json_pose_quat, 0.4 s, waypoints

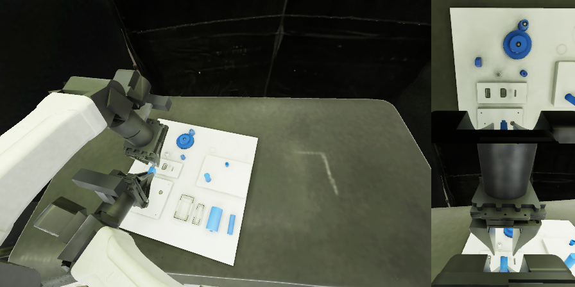R 366 183 81, 94 -24 -25, -25 -97 2, 10. L 398 175 99, 17 -5 -98, -26 -97 1, 30. Camera 189 -28 543, 51 5 -86, 1 -100 -5
{"right": {"position": [0.366, 0.183, 0.081], "rotation": [0.083, 0.787, -0.092, 0.605], "gripper": 0.010}, "left": {"position": [0.398, 0.175, 0.099], "rotation": [0.015, 0.987, -0.131, 0.087], "gripper": 0.030}}

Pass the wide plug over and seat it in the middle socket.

{"right": {"position": [0.371, 0.183, 0.083], "rotation": [0.076, 0.786, -0.099, 0.606], "gripper": 0.000}, "left": {"position": [0.400, 0.175, 0.110], "rotation": [0.017, 0.984, -0.135, 0.116]}}
